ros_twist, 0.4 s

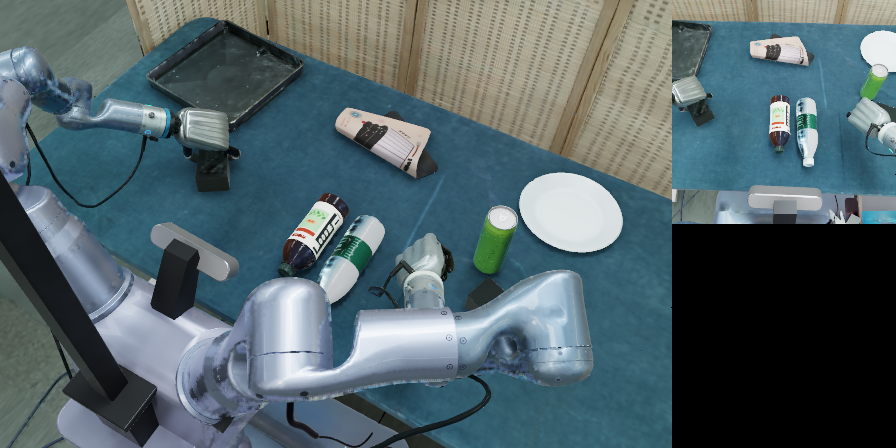R 367 -237 103, -4 -14 -99, 69 71 -13, 86, tips -38 81 126, -46 153 134, -49 80 93, -60 80 76, -71 82 58. L 453 329 30, 0 0 -100, 60 -80 0, 57, tips 19 80 131, 36 130 152, 41 67 105, 50 71 82, 65 73 70. Camera -212 -408 1060, 51 33 -80, 54 -84 0

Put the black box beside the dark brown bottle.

right_twist: {linear: {x: 0.054, y: -0.156, z: -0.004}, angular: {x: -0.17, y: -0.01, z: -1.20}}
right_gripper: {position: 0.096}
right_thumb: {thumb_x: -0.001, thumb_y: -0.004, thumb_z: 0.002}
right_index: {index_x: 0.001, index_y: 0.006, index_z: -0.001}
right_middle: {middle_x: 0.000, middle_y: 0.000, middle_z: 0.000}
right_ring: {ring_x: 0.000, ring_y: 0.000, ring_z: 0.000}
right_little: {little_x: 0.000, little_y: 0.000, little_z: 0.000}
left_twist: {linear: {x: -0.001, y: 0.001, z: -0.005}, angular: {x: 0.00, y: 0.00, z: 0.00}}
left_gripper: {position: 0.040}
left_thumb: {thumb_x: 0.000, thumb_y: 0.000, thumb_z: 0.000}
left_index: {index_x: 0.000, index_y: 0.000, index_z: 0.000}
left_middle: {middle_x: 0.000, middle_y: 0.000, middle_z: 0.000}
left_ring: {ring_x: 0.000, ring_y: 0.000, ring_z: 0.000}
left_little: {little_x: 0.000, little_y: 0.000, little_z: 0.000}
